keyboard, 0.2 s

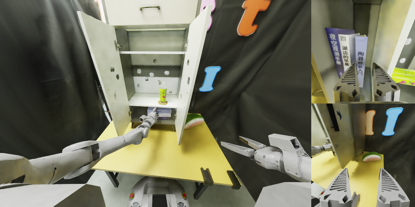R 423 422 310, -22 49 84, 97 -1 26, 119. L 18 510 732, 34 11 93, -7 -99 14, 63. Base. Camera 765, 0 50 86, 100 0 0

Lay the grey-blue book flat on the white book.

L> a1 f3 s8 x1
